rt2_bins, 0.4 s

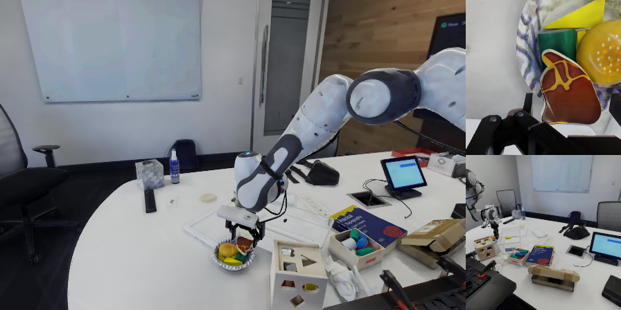R 573 335 54, 0 0 -100, 70 71 0, 81. Camera -157 618 681, 89 -28 -35, -29 -96 3

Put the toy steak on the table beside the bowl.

0 128 128 128 128 128 128 31
